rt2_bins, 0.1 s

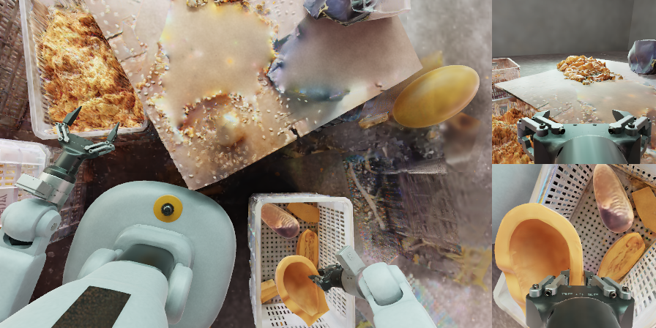R 109 -520 348, -33 12 -94, 64 -70 -31, 22. L 423 212 446, 96 -13 -25, -13 -99 1, 102. Camera 344 -112 1162, 7 -12 -99, 26 -96 14

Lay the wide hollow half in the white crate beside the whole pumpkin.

0 127 129 116 128 128 128 255 128 128 128 128 128 128 0
